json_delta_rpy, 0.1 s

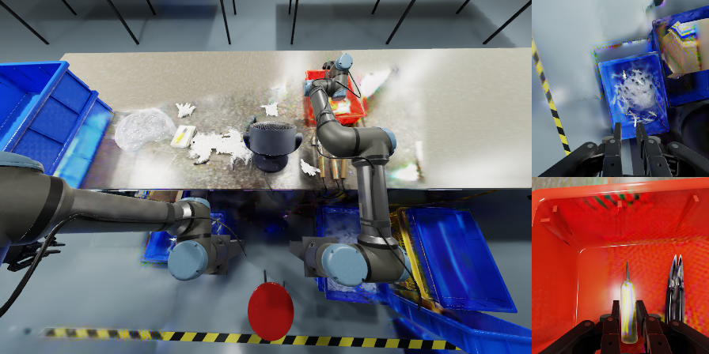R 1016 -357 22, 49 2 -87, 3 -100 -1, 24. L 17 838 106, 0 -1 -100, 98 -22 0, 22. Camera 77 -6 758, 37 2 -93, 2 -100 -1

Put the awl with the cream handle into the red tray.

{"right": {"position": {"x": -1.4, "y": 0.0, "z": -3.9}, "rotation": {"roll": 0.0, "pitch": 0.2, "yaw": 0.0}, "grip": 0.35}}
